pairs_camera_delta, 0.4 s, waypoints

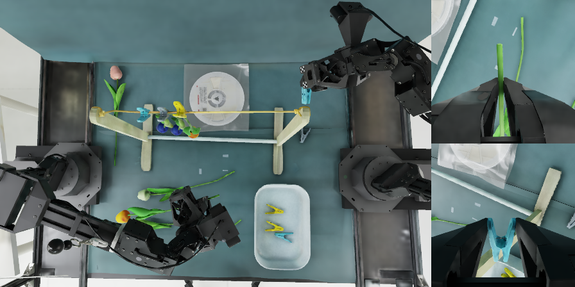R 212 -141 679, -42 2 91, 89 -17 42, 22. L -24 142 741, 31 -36 88, 45 87 20, 2. Camera 975, -3 -10 -99

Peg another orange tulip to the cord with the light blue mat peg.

R: position x=-78 y=-23 z=-96 rotation rx=+17.7 ry=-14.6 rz=-16.9 grip=-12 | L: position x=+13 y=-38 z=-64 rotation rx=+14.8 ry=+16.3 rz=-14.6 grip=-2
